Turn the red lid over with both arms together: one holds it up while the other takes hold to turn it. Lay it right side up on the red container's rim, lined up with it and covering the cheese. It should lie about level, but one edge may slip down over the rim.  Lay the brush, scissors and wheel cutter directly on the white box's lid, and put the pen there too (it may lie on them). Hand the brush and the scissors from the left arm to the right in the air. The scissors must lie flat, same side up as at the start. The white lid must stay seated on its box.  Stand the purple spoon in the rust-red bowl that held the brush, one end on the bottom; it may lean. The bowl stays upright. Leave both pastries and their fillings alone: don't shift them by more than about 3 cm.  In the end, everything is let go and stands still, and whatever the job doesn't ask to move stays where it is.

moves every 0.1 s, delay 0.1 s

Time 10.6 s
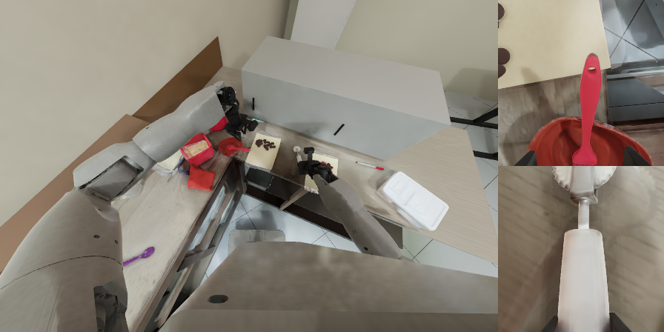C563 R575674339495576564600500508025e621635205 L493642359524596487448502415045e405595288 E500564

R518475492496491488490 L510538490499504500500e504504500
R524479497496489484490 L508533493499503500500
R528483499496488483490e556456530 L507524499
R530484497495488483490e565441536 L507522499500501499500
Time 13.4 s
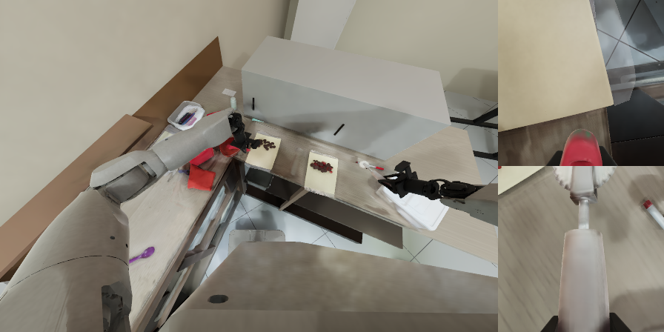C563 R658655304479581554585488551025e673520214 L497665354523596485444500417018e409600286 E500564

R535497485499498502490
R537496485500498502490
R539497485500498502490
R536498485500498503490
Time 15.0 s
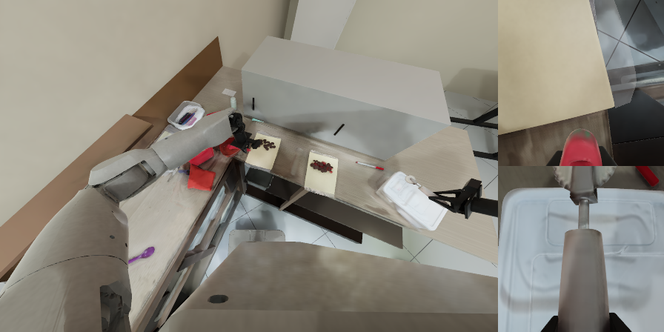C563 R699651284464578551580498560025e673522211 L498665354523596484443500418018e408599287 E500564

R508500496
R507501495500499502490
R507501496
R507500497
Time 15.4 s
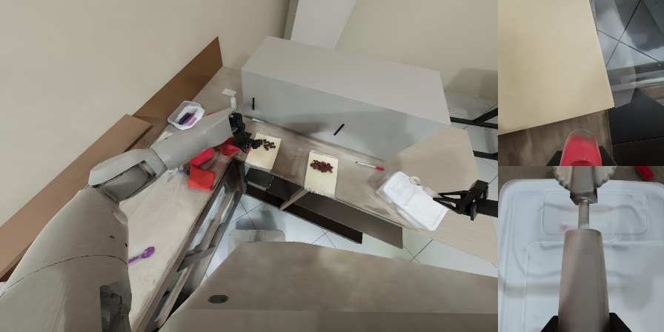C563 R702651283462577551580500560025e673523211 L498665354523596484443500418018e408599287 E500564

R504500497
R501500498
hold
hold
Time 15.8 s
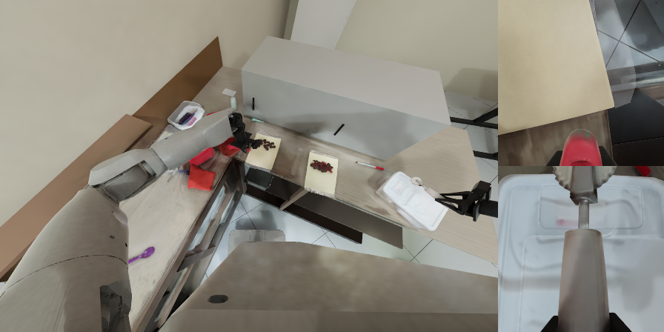C563 R703651283461577551580500560025e674525210 L498665354523596484443500418018e408598287 E500564

hold
R496515497 L503486498
R492529495 L505473497
R490533493 L505470497
R489530494 L507466500
R494525497 L507465498501501499490
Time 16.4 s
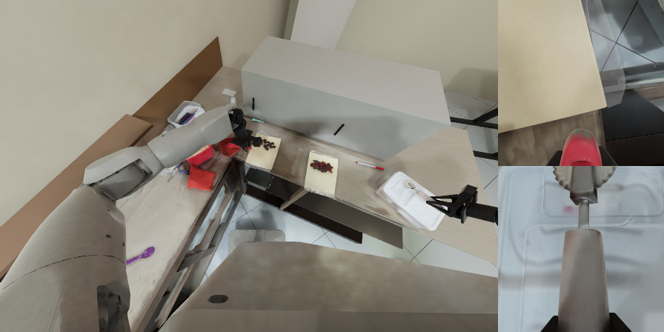C563 R699662281460576551580501560025e675531210 L499656353523596484444500417018e407596288 E500564

R499521499 L507467497
R501514500 L514472497502504495490
R500510499 L520475495502507491490
R500506499499501500516 L527482492502510488490e500498501
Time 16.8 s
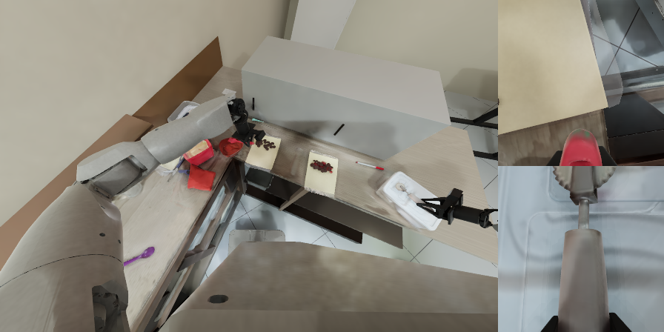C563 R699667281460576552580501560025e675536209 L504643351528595484440505420018e406593290 E500564

R501503500499501500516 L530488492503511486490e503502501
R501501499499500500515 L531491492503512486490
R502501499 L532492490503513486490
R501501499 L534492490503513485490
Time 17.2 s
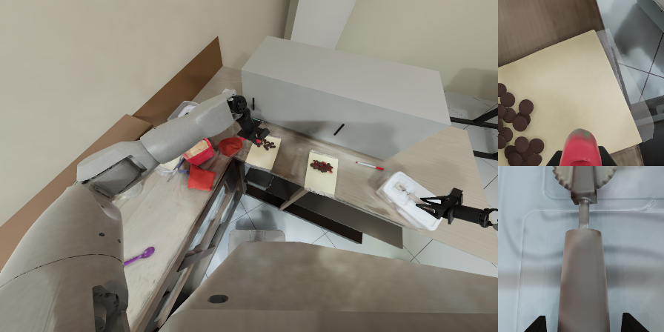C563 R700667281461576552580500560039e675537209 L515638349543588483431520430018e407594290 E500564

R500502499 L535492489502512485490
R501490496 L534491490502512485490
R503477494 L535490490502512485490
R497469496501499500500 L533491491501511485490
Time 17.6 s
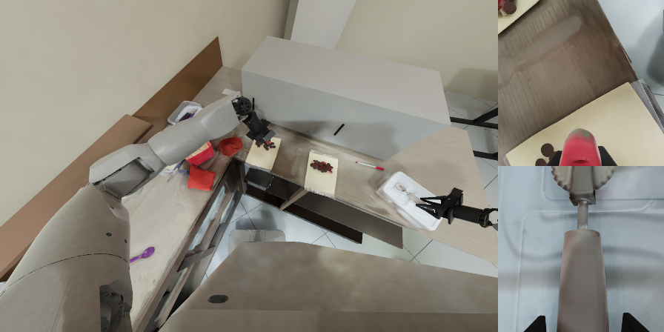C563 R698665280460576551580502560039e675534209 L527634345557578476426537444018e412598290 E500564

R496466500503497499500 L532493490500510486490
R482475507505496501500 L533494490499509485490
R471484511506495502500 L534493489498508485490
R463491512507494503500 L536493487496508485490e526521498
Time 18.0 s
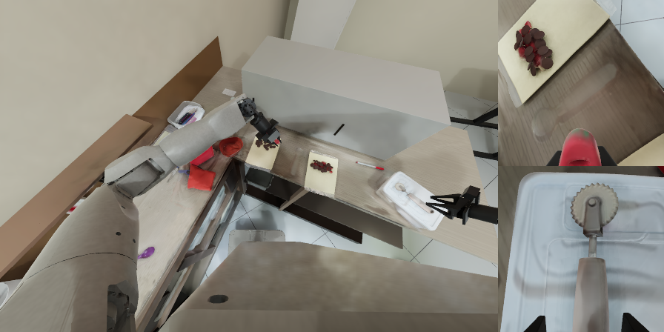C563 R694654282458573554578498563039e674524210 L539631341568565468429551452018e418602290 E500564

R462491512507493503500 L536493487494507485490e528522498
R465490513507494502500 L537495485492506484490
R465489514507494502500 L536497484491505485490
R466488516508494503500 L535498484489503485490
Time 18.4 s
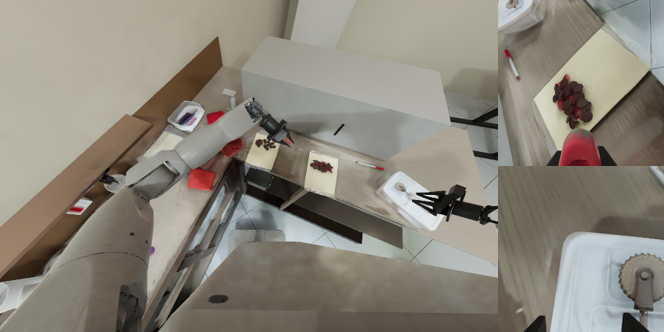C563 R679653286451567556572495569039e673523210 L552628336577547456436560452018e428609289 E500564

R466488515508494503500e500501492 L535497485487502485490
R465489514507495503500e501503491 L533497485486501486490
R463488517508495503500 L532498485486501488490
R462489516508494503500 L530498485485500489490
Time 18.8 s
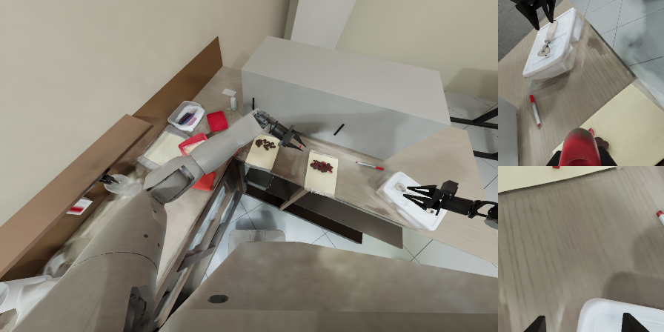C563 R667648292445560558567490574039e673522209 L563626331582523448446560441018e437616287 E500564

R463490514508494503500 L529498486484500489490
R464490513507494503500 L528499486484499489490e530522484
R464489514507494503500 L528500486484499489490e531522482
R464489514508494503500e502511493 L529500484484500489490
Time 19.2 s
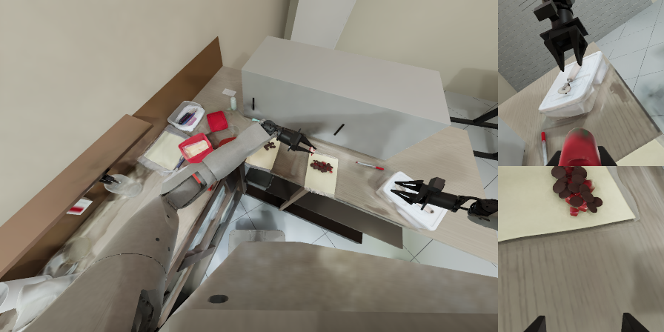C563 R653645296438553558561485578039e674524208 L573624327585499448456552427018e447622282 E500564

R464490513508494503500e502513493 L528501484485500490490
R462489516508494503500 L524500487487500491490
R461488516508494503500 L520499489490500492490
R463489515508495503500 L512500493494500496490
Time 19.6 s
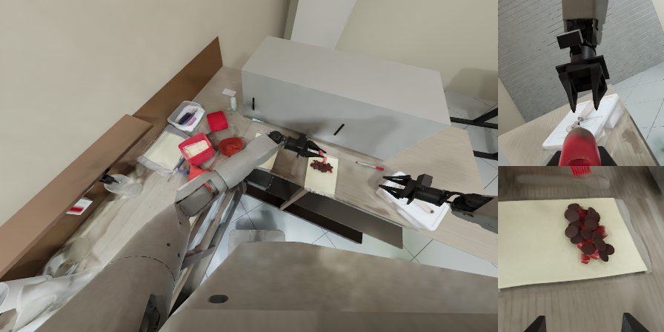C563 R639642302432546557555479581039e674529207 L581625322584480449461542418018e455628277 E500564

R464490514507495503500 L506500496497500498490
R463490513507494503500 L503499498
R463490513508494503500 L502498500
R464490514508494503500 Le505503496
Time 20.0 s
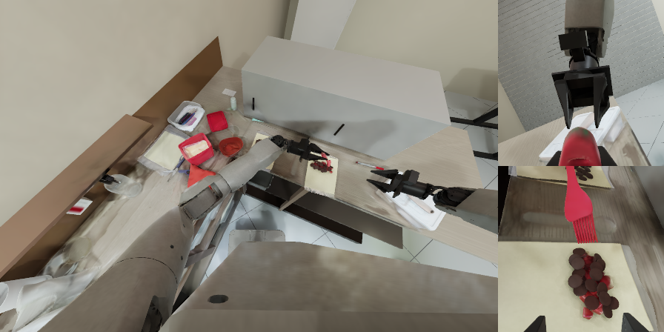C563 R626638307426538556549473583039e675534207 L583625320584478450461540417018e457629275 E500564

R464490513507494503500 Le505503496
R464489514507495503500 L502499499
R467490513506495503500 L503501497
R477494508504497502500 L502501498
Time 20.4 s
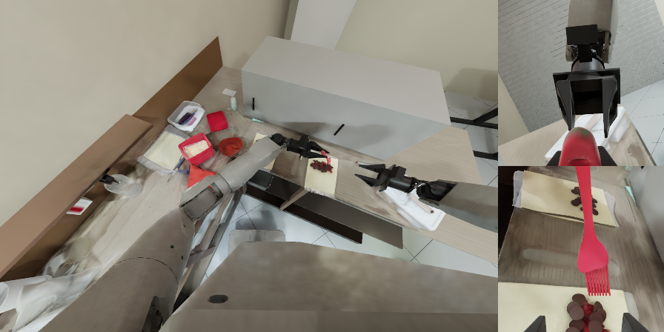C563 R613635312421531553544467584039e675540208 L583624322584478450462541417018e458629275 E500564

R481495507504497502500
R483495506504497501500
R484495506503497501500
R486494507503498501500
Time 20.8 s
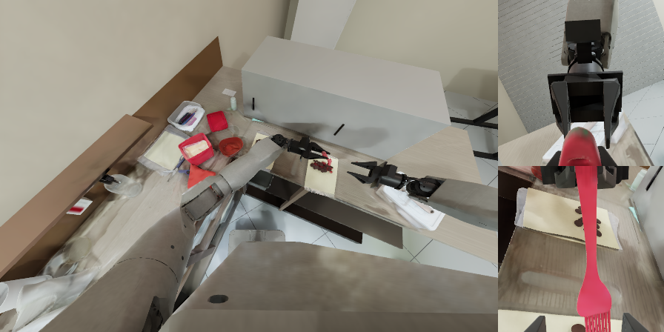C563 R606633314419527552541464584039e675545209 L583624321584477450462541417018e458629275 E500564

R488496505503498501500
R490497504
R492497504502499501500
R492496504
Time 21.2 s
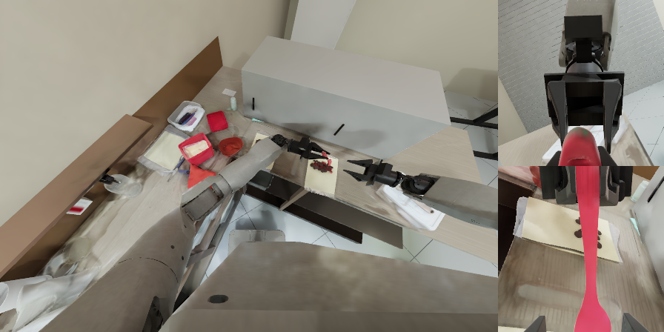C563 R602633316417525550539462584039e675548210 L583624321584477450462541417018e458629275 E500564

R492496504502499501500
R492496504
R495497503
R498498502
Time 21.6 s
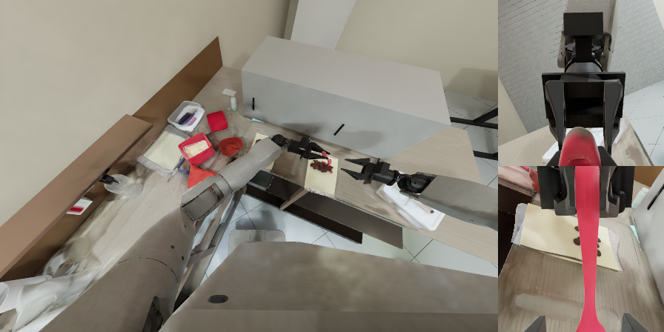C563 R600632316417524550539461584039e675550211 L583624321584477450462541417018e458629275 E500564

hold
hold
R500499502
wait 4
R487501507502499500500
R476502513
R471501516502499501500
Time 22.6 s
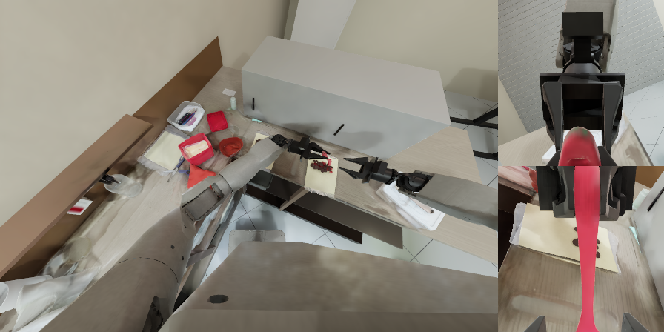C563 R597632319417524550538459583039e675553211 L583624321584477450462541417018e458629275 E500564

R480501509
R484502507
R486503507
R486501507
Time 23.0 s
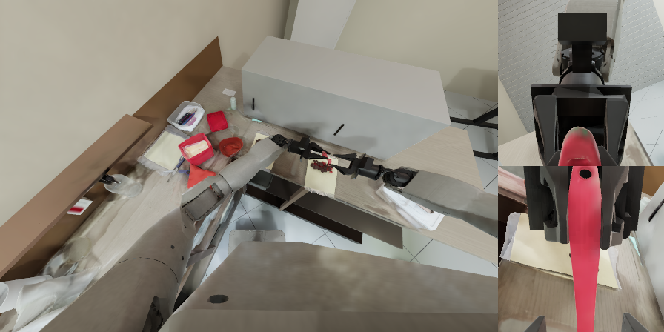C563 R590633323416523550538459583039e674561214 L583624321584477450462541417018e458629275 E500564

R487501506501499501500
R490503503
R492502502
R494502503
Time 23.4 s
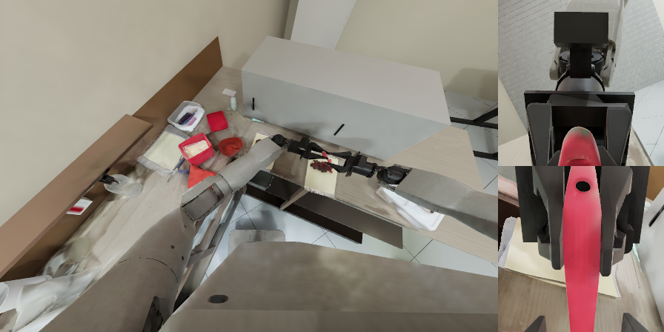C563 R585633325416522550538459583039e673565215 L583624321584477450462541417018e458629275 E500564

R494502503
R493502504
R494502502
R497502501
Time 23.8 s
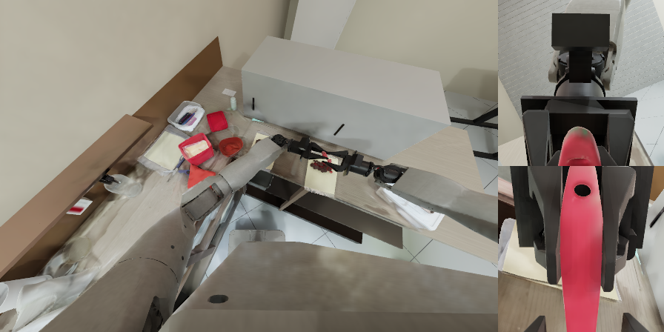C563 R583634327416522550538458583039e672567216 L583624321584477450462541417018e458629275 E500564

hold
R500501500500500500461
R500501500500500500461
R500501499500499500474
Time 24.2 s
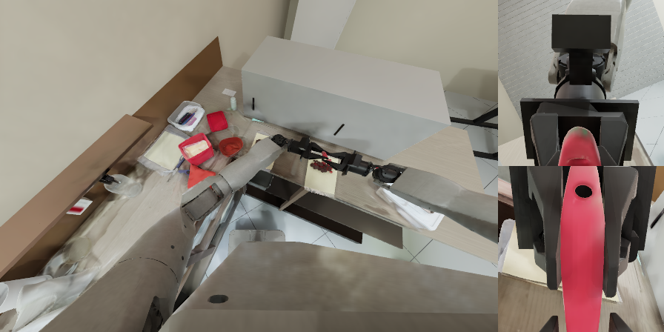C563 R583634327416522549538458583015e672568216 L583624321584477450462541417018e458629275 E500564

R500500500500500500486
R500500500500500500486
R500500500500500500487
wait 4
L500501499500500500522
L500501500500500500522
L500500500500500500519
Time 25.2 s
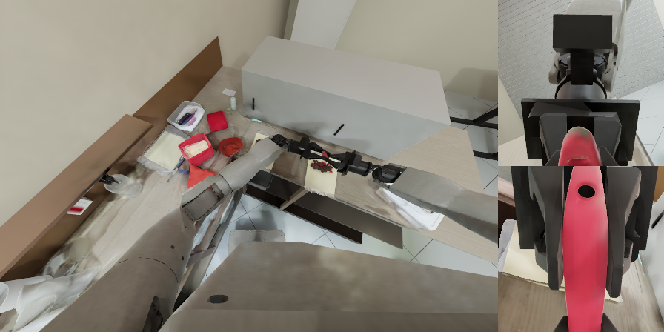C563 R583634327416522549538458583014e672568216 L583624321584477450461541417035e458629275 E500564

hold
hold
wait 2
L486504506
L473507513
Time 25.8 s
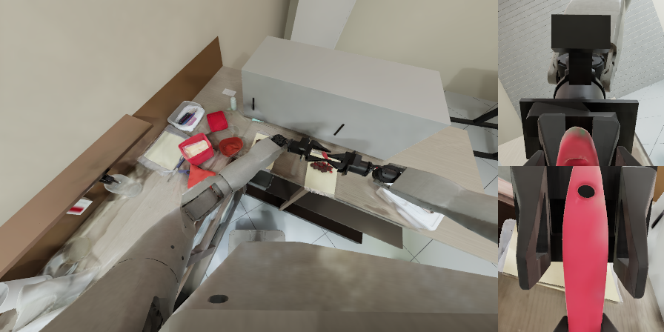C563 R583634327416522549538458583014e672568216 L583624321583477449461541418038e457629275 E500564

L469508516499499500500
R507499497 L465511516497495502500
R513497493 L464510510496493503500
R519499490498501499490 L461510503493491505540
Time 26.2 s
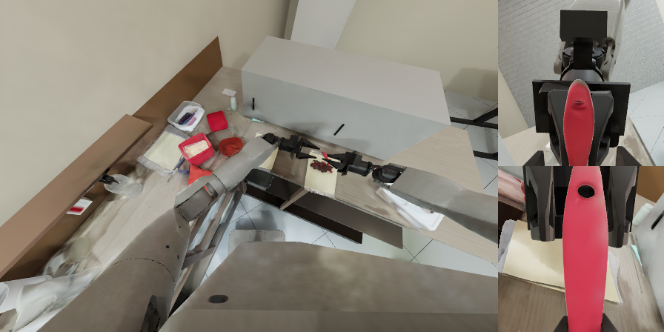C563 R584633326415521549538458583014e672566215 L571626327586477454465538415038e449630273 E500564

R524502488496503497490 L459510499492489506540
R524505488494504496490 L457509497492489506537e456509466
R523507487493504496490 L457510496492489506517e459508464
R524509488493504496490 L459510496491489505507
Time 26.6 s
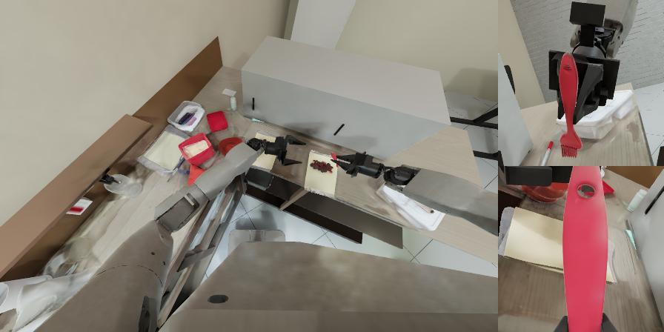C563 R593633323419527552540461583014e674557213 L556627329593478472477526406087e433632263 E500564

R524508488493504495490 L461511493491490506500
R524508488492504495490 L460510495491489506500
R523507487493504496490 L459509497491488506500
R524508488493504496490 L458508496491489506500
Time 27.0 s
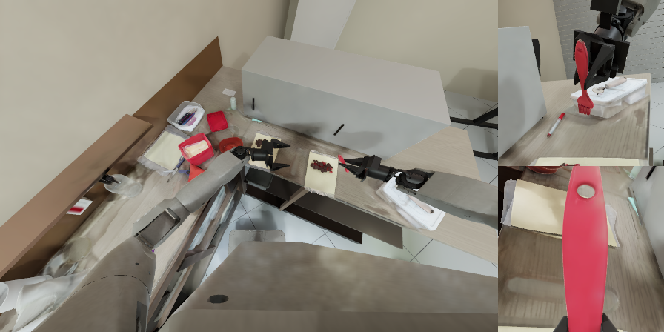C563 R602635320424536554543466584014e675549211 L542631327598483488490513401088e418632251 E500564

R523509487492504495490 L459509495491489506500
R523508488493505495490 L460509495491489506500
R523506488493505496490 L460508495491489506500
R524507488493504496490 L460508494491490506500e470488467
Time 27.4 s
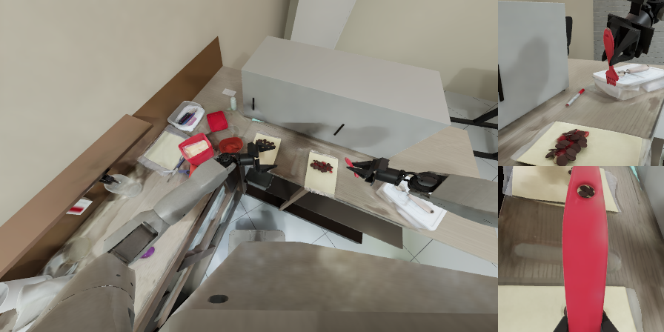C563 R611638316430545555547472584014e675541209 L527633327599490506506501400088e404628241 E500564

R524508488493504496490 L460508495492489506500e472487467
R524508488493504495490 L461510495491489505500
R525508487492505495490 L462510492491490506500
R525507488493505495490 L461510493491489506500
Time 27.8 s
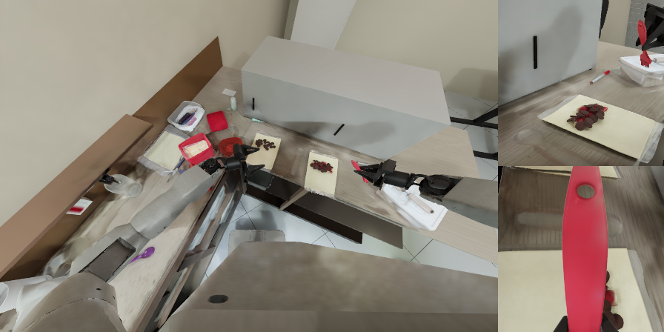C563 R619640312435554554550477583014e675534208 L513635326598499521521490403088e393622230 E500564

R525507488493504496490 L460507495491489506500
R525508488493504496490 L460508494491490506500
R526508488493505495490e498482502 L461510493491490506500
R525508488493505495490e497482503 L461509494491490506500e477475477
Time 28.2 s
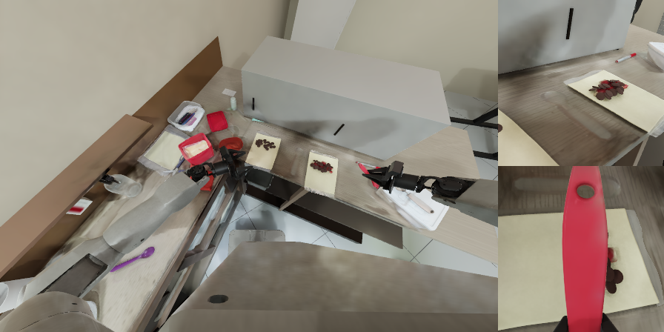C563 R628642308442561553554481582014e674528207 L497637326593509537538482409088e382614221 E500564

R525509486492504495490 L462509494491491507500e478475478
R526508487492505496490 L462509494491491507500
R525507488493505496490 L462509493491492507500
R525506489493504495490 L462509493492492508500
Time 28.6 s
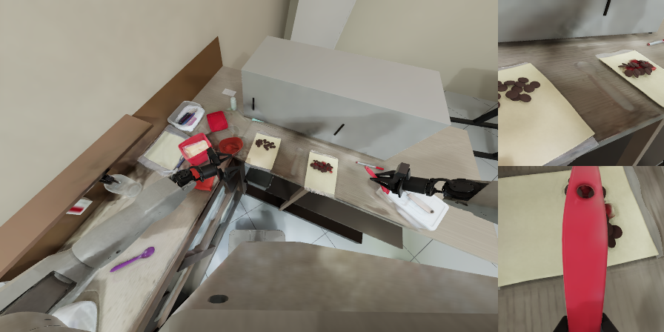C563 R637644305448569551559485580014e673523208 L483640326586521547551475418088e374603215 E500564

R525508487493504495490 L461509495492493508500
R525507488493505496490 L462509494492494508500
R525507487493505496490 L462509495492494509500
R525507487493505496490 L462508495492494509500
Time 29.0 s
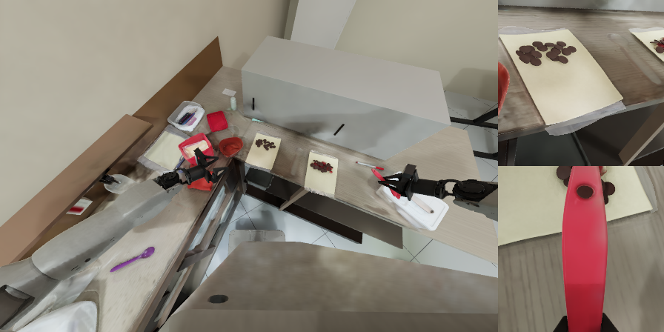C563 R646646301455576547563489577014e673519208 L468642326578535553562473426088e366590213 E500564

R525507487493505496490 L462508495492495509500e484462499
R525508487492504496490 L462509496493495510500e485462501
R525507488492504495490 L462510495493496510500
R525507488493505495490 L463510493492497510500
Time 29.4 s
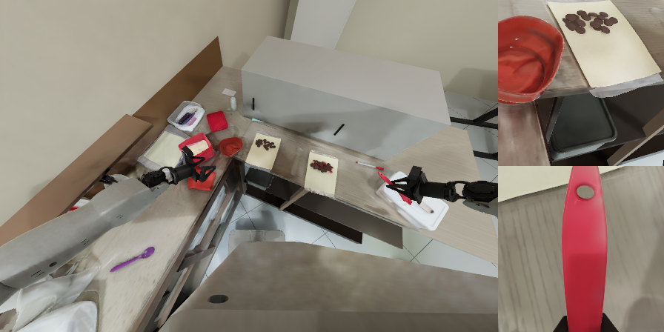C563 R656649296463583542567493574014e672517208 L453644326568548555571475434088e360574214 E500564

R524507488493505496490 L462510495492497510500
R525506488493504496490 L466507498494498510500
R516505491495503497490 L475505498496499508500
R516505491496503497490 L478505498496500507500
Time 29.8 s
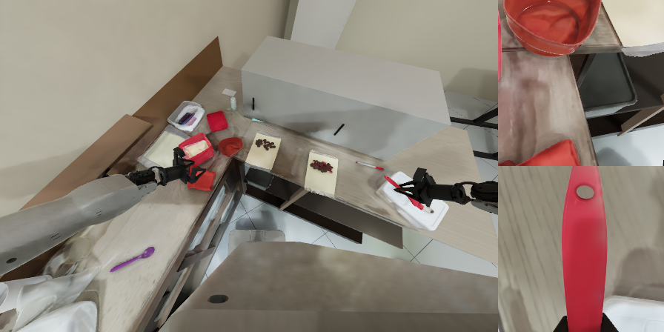C563 R664651293469588537571495571014e672516208 L441647325560560553576478439088e356557220 E500564

R510503493497502499490 L481504499497500505500
R514504492496503498490 L473504500496499507500
R520505490494504496490 L465506499495499510500e502455526
R525507488493505495490 L459506500494499512500e503455524
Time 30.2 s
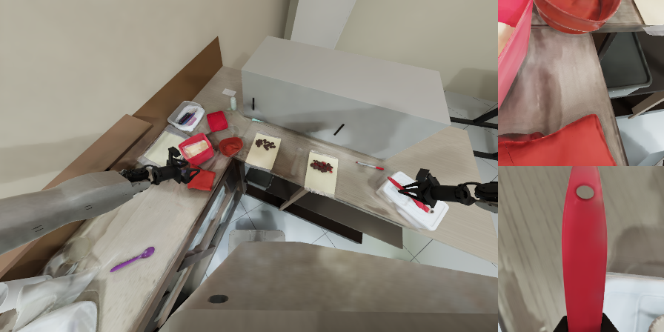C563 R669652291473590534573496568014e672515209 L432650323554568549578480441088e355544228 E500564

R525507487493505496490 L458504504494500513500
R524506488493504496490 L460503504494500512500
R523506488493504496490 L461505502494499511500
R520505490494504497490 L460506500494499511500
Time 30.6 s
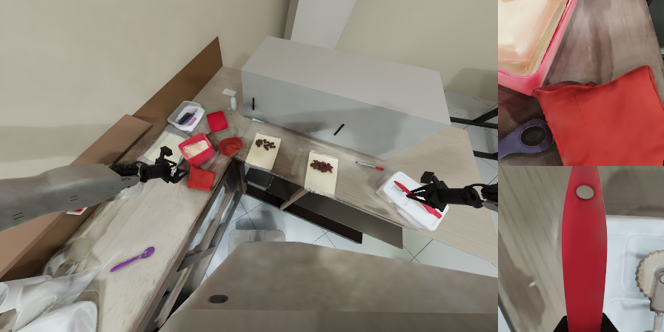C563 R679654286480594527577498564014e672515209 L417652325542579544581489443088e357531234 E500564

R517505491495503497490 L460505500493500511500
R512504494496502498490 L464505500494500510500
R508503495497502499490 L469504501495499509500e501494503
R505502496 L475504500496499507500e500498501
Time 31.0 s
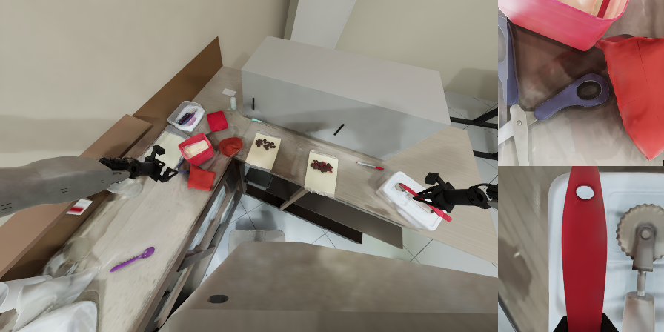C563 R684655284484596522579499561014e672515210 L403654325530587538583495444088e358526237 E500564

R503502496 L486502501498500504500
R501502497 L488501501498500503500
R500502497 L488502500498500503500
R500502497 L487502500498500504500
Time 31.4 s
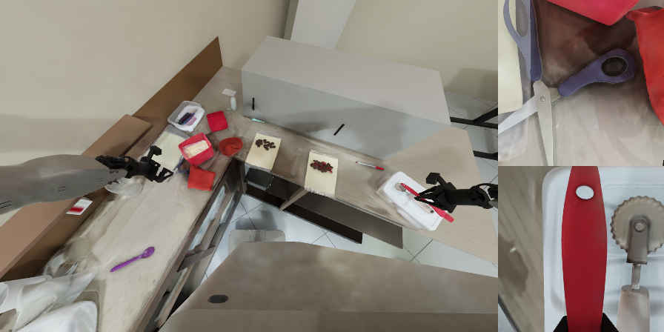C563 R685655284485596522580499561014e672515210 L398656325526590536584497445088e358526237 E500564

R500501498 L489501500498500504500
L491500500498500503500
L490500501
L490500502499500503500
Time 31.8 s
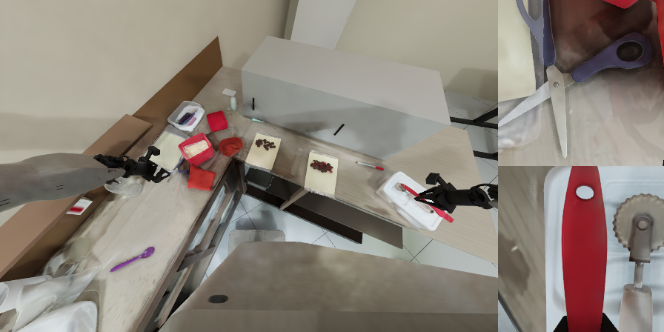C563 R685655283484596522580499561014e672515210 L394656325523591534584499445088e359525238 E500564

L491501501499500503500
L495500500
L497499501
L498499501
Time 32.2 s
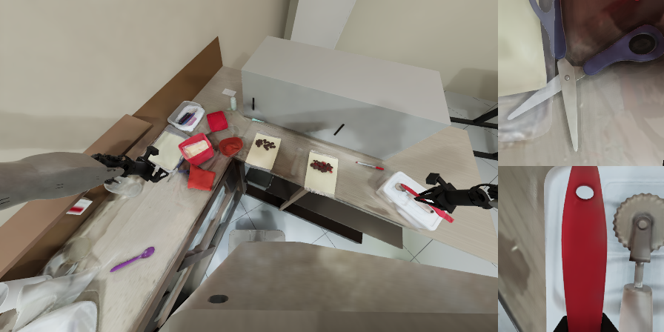C563 R685655283484596522580499561014e672515210 L393657325521592533584500445088e359524239 E500564

L498499501
L498499501
L498499501
hold
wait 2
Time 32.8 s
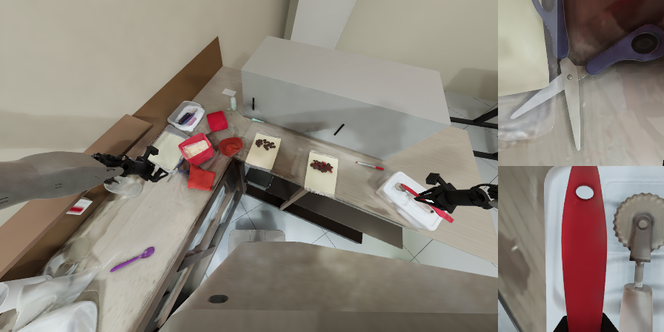C563 R685655283484596522580499560014e672515210 L392657325520592533584501445088e359524239 E500564

hold
L500500500e500501500
L502501500e499503499
L504502500500501499500e498506497
L506503500e497510495
L507505500499501498500e496515492
L508506499e496518491
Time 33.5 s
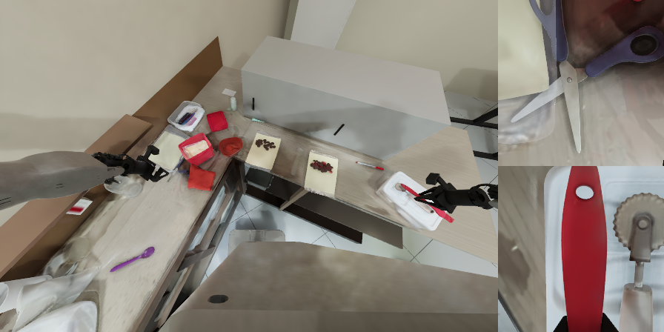C563 R685655283484596522580499560014e672515210 L393657325521592532583501444088e358527238 E500564

L509506500500501498500e495520489
L509507499500502498500e495522487
L511507499500502498500e495525486
L510507500e496527485
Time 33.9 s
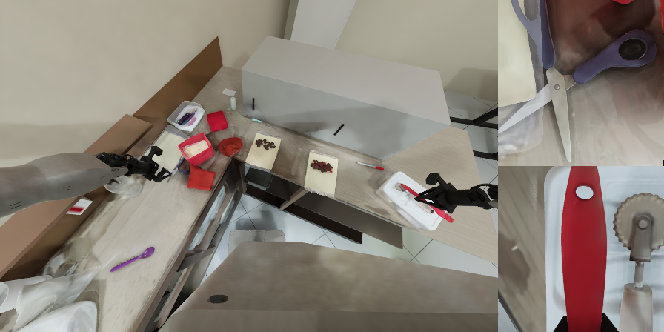C563 R685655283484596522580499560014e672515210 L396659326523592531581500441088e357535234 E500564

L509508499500501498500e496529484
L509508499500501497500e497531482
L507508499e498532481
L505508499e499532481
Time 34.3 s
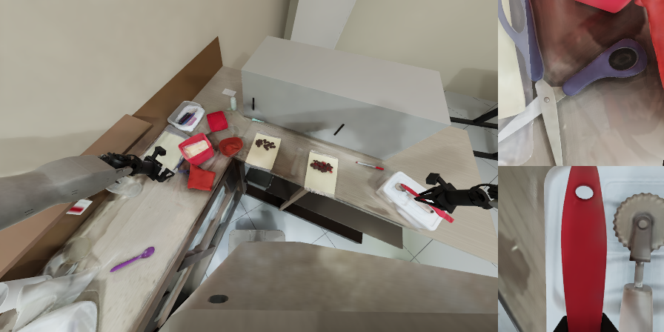C563 R685655283484596522580499560014e672515210 L399660327524592531580499440088e355545228 E500564

L505507499501499498500e500533480
L503508497e502533479
L502506500501499500500e503537477
L501501507503497499500e505540477
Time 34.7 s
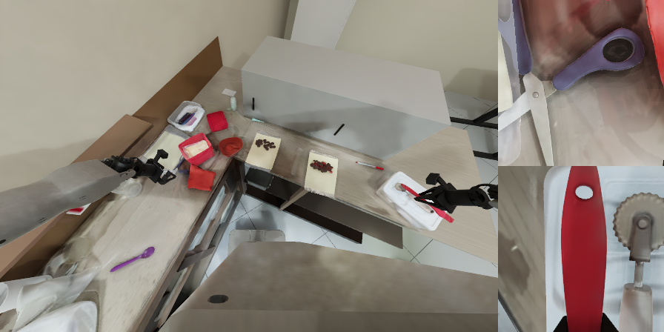C563 R685655283484596522580499560014e672515210 L399664325524592531580500440088e356556221 E500564

L500501503502497499500e506535479
L497504498500497499500e507531480
L496507494499496500500e507530481
L496506495500495500500e509529481
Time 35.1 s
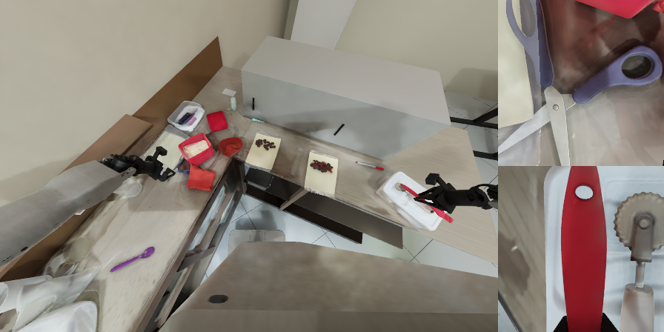C563 R685655283484596522580499560014e672515210 L397663328522592534582502443088e358569214 E500564

L495505495500495500500e509528481
L494503496500496499500e510526483
L494503495500496499500e510524484
L493505494499495500500e510522485
